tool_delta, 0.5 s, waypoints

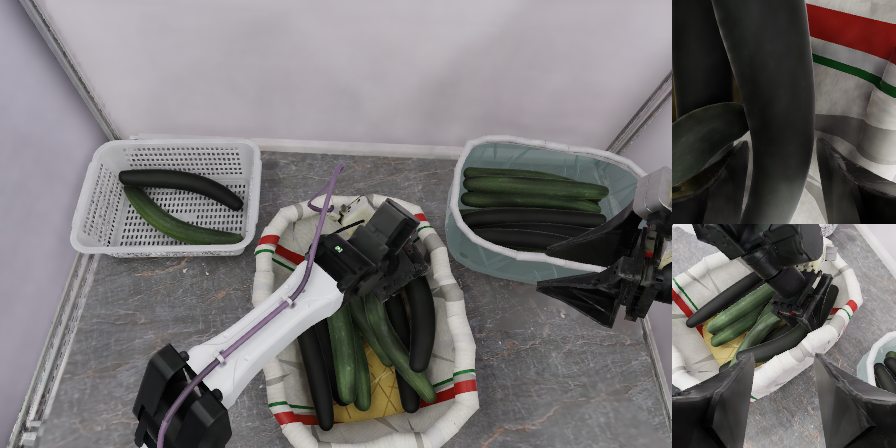R 246 473 210, -85 32 41, 44 2 90, 45. L 132 738 313, 41 81 43, 74 -56 36, 50. Camera 888, 1 87 49, 100 -1 0

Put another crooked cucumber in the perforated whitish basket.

R500500500500500500499 L501499508501501501472
